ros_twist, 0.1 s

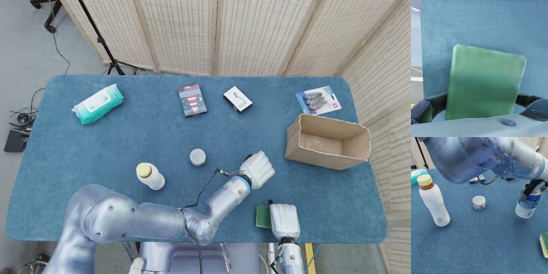R 252 -258 36, -1 17 -98, 100 5 0, 59, tips -11 94 116, -24 144 132, -26 82 77, -42 82 68, -57 81 56. L 381 -172 140, -1 1 -100, 52 -85 -2, 64, tips 8 87 123, 24 142 140, 34 78 102, 40 80 69, 56 80 59. Camera 226 -22 854, 37 0 -93, 2 -100 1

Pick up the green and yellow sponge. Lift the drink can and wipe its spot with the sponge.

right_twist: {linear: {x: 0.095, y: 0.047, z: 0.089}, angular: {x: 0.01, y: -0.02, z: 0.15}}
right_gripper: {position: 0.012}
right_thumb: {thumb_x: 0.000, thumb_y: 0.000, thumb_z: 0.000}
right_index: {index_x: 0.000, index_y: 0.000, index_z: 0.000}
right_middle: {middle_x: 0.000, middle_y: 0.000, middle_z: 0.000}
right_ring: {ring_x: 0.000, ring_y: 0.000, ring_z: 0.000}
right_little: {little_x: 0.000, little_y: 0.000, little_z: 0.000}
left_twist: {linear: {x: -0.009, y: 0.216, z: 0.005}, angular: {x: 0.02, y: 0.01, z: 0.01}}
left_gripper: {position: 0.017}
left_thumb: {thumb_x: 0.000, thumb_y: 0.000, thumb_z: 0.000}
left_index: {index_x: 0.000, index_y: 0.000, index_z: 0.000}
left_middle: {middle_x: 0.000, middle_y: 0.000, middle_z: 0.000}
left_ring: {ring_x: 0.000, ring_y: 0.000, ring_z: 0.000}
left_little: {little_x: 0.000, little_y: 0.000, little_z: 0.000}
